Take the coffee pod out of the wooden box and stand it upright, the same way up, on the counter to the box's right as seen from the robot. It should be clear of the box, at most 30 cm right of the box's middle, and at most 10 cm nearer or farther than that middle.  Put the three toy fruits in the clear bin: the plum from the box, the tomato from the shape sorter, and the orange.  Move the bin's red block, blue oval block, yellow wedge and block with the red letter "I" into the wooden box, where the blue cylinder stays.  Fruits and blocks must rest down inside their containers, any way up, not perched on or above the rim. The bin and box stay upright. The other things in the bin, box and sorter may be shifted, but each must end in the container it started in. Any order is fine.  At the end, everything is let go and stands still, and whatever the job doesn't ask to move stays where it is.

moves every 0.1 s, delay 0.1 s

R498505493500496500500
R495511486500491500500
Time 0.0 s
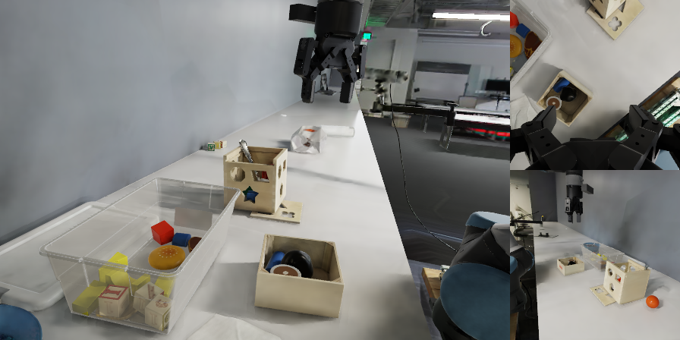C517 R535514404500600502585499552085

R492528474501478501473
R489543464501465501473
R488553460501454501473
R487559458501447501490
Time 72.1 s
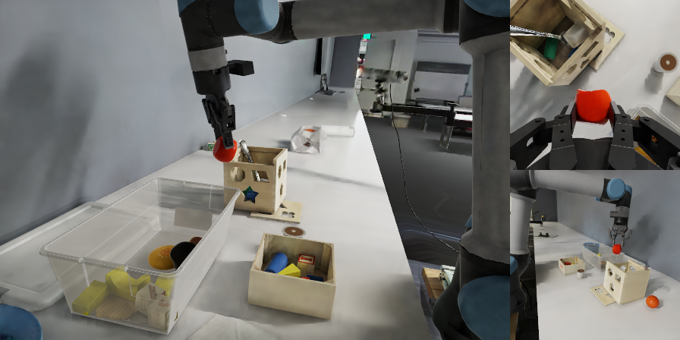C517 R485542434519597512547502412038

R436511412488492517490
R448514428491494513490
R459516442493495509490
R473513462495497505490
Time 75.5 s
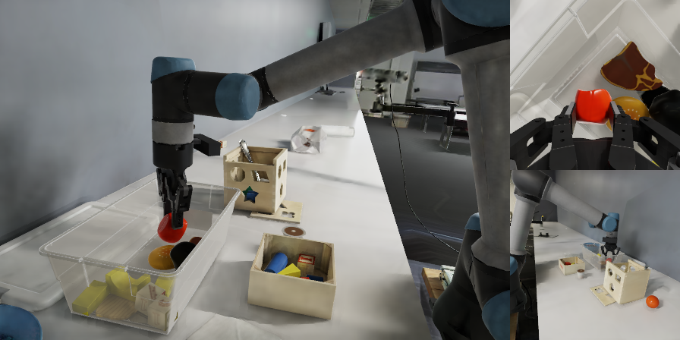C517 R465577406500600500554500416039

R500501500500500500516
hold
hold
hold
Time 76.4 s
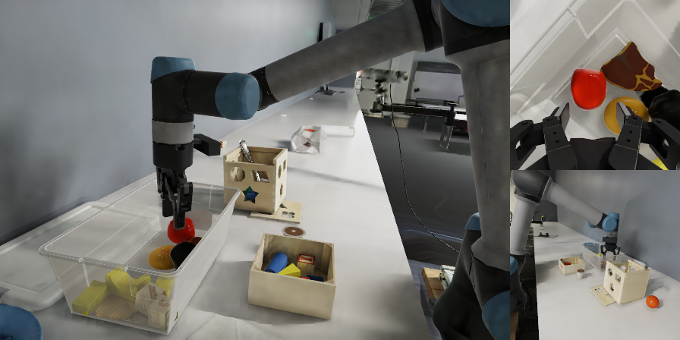C517 R465576406500600500554499416056

R510417527500493500517
R516409543500490501517
R523414561501487501517
R529421575501485501517
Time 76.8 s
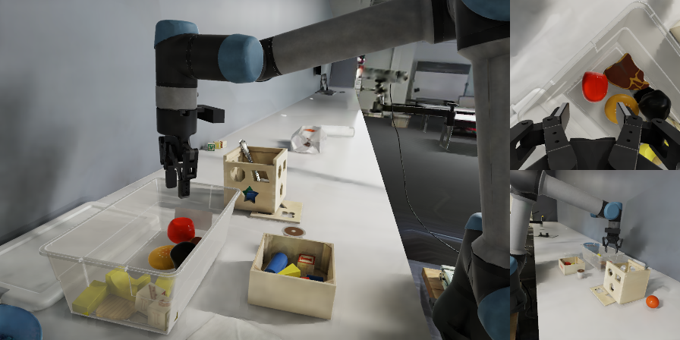C517 R467560411501600499559499419062

R533434586501483501500
R537444594500482501500
R539457600500480501500
R541466604500479501500
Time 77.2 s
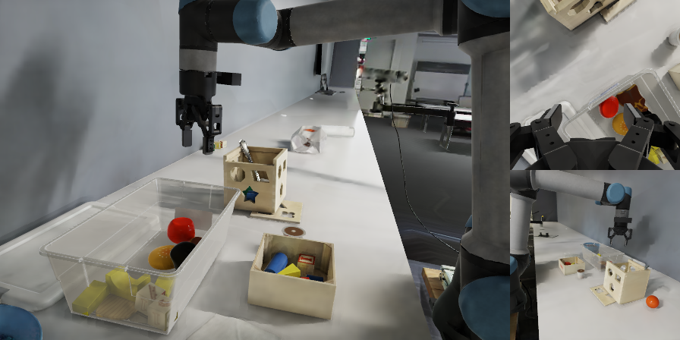C517 R474544430501600500569499428073

R542476606500478501500
R542484607501478501500
R542496607501478500500
R542505607501478500500
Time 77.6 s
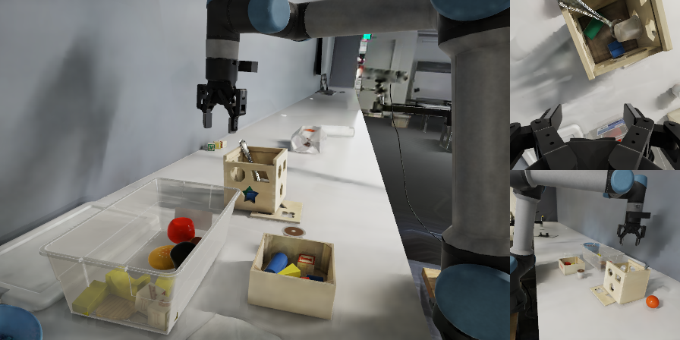C517 R484538455500600500581500441073

R541518606500479500500
R541527604500480500500
R538543598500481500500
R536555592500482500500
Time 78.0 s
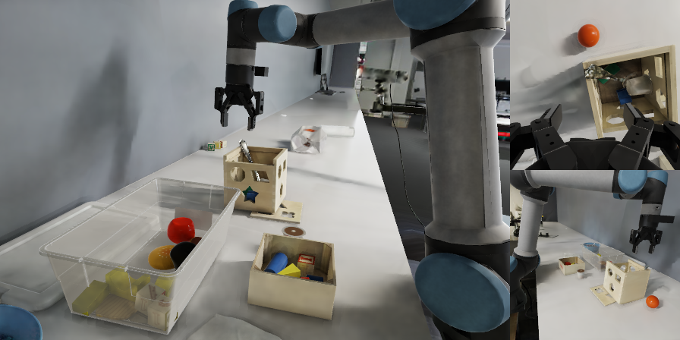C517 R494542480500600500590499456073

R529567576500485500500
R524576561500487500500
R517570541500490500500
R511562526500493500500
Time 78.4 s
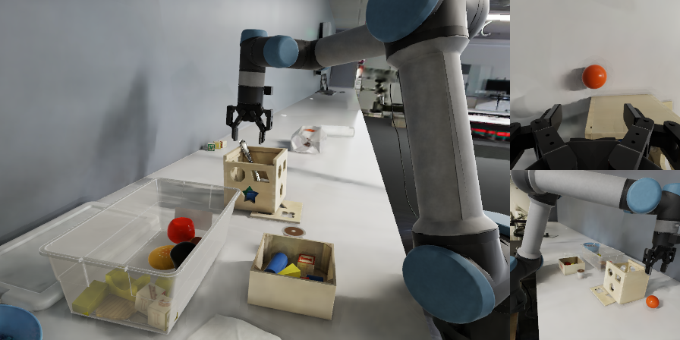C517 R501557499500600500595499468073

R507543515500495500500
R504527508
R503515504
R502507502
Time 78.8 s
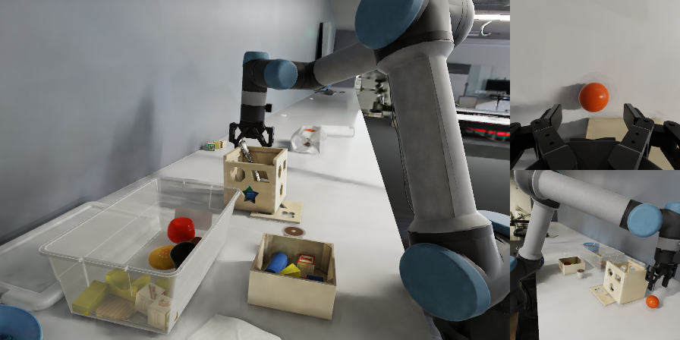C517 R503568504500600500596500473073

R501503501
hold
hold
hold
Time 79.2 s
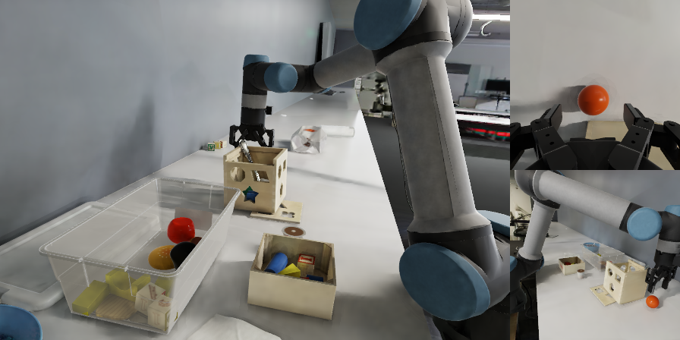C517 R503570504500600500597500474073

hold
R500508497
R499517493
R499530492
R499539492
R499539494
R499536496
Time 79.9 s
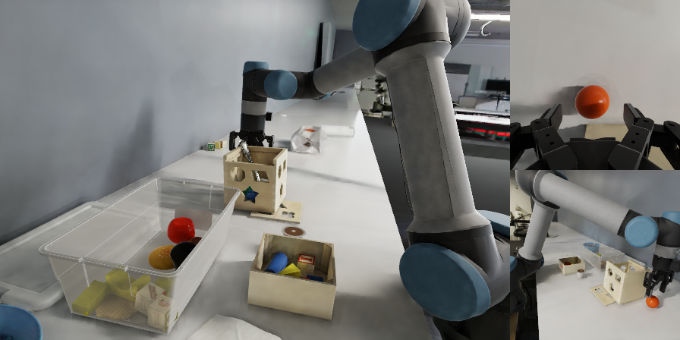C517 R504576503500600500596499474073

R499529498
R499522498
R499515499
R499511499
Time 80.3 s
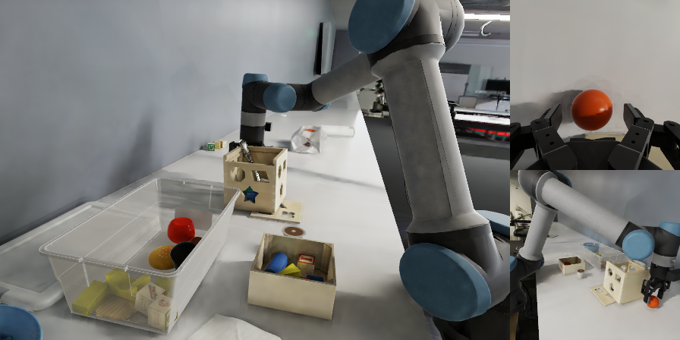C517 R504583502500600500596500474073

R499507499
R499504499
R499502499
R499501499
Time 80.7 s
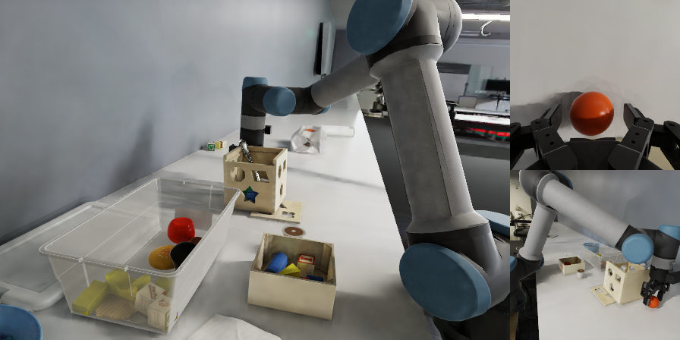C517 R504585502500600500596500474073

hold
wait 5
R500500500500500500460
R500499500500500500460
R500499500500500500460
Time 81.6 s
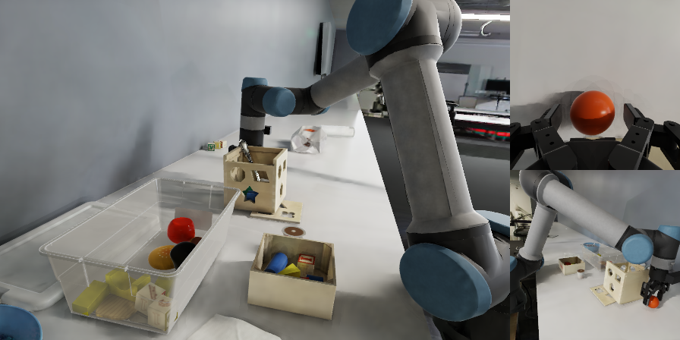C517 R503585502500600500596500474073

hold
R500499500500500500460
R500498500500500500460
R500488500500500500460
